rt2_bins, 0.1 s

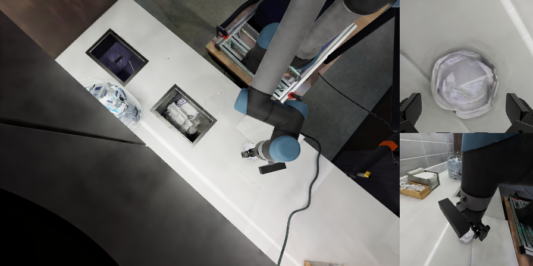R 402 303 63, 0 0 -100, 86 -51 0, 85. Camera 587 142 856, -8 -9 -99, -71 70 0

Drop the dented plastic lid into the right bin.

0 128 128 129 128 128 128 0
